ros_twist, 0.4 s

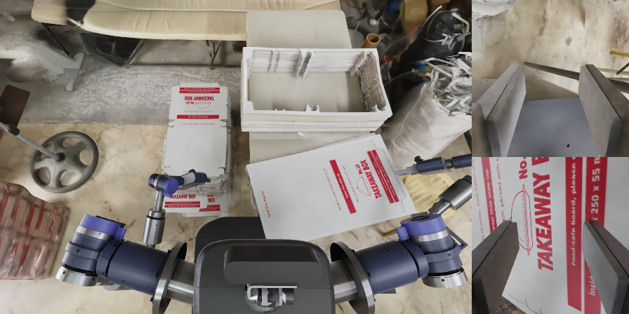R 358 -639 101, 3 69 -73, 15 -72 -67, 38. L 361 211 -35, 24 -51 -82, 12 -83 55, 32. Camera -11 58 1212, 37 0 -93, 0 -100 -1

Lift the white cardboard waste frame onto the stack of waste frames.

right_twist: {linear: {x: -0.029, y: -0.102, z: -0.009}, angular: {x: 0.52, y: -0.15, z: -0.32}}
right_gripper: {position: 0.036}
left_twist: {linear: {x: -0.149, y: -0.188, z: -0.017}, angular: {x: -0.48, y: -0.18, z: 0.18}}
left_gripper: {position: 0.032}
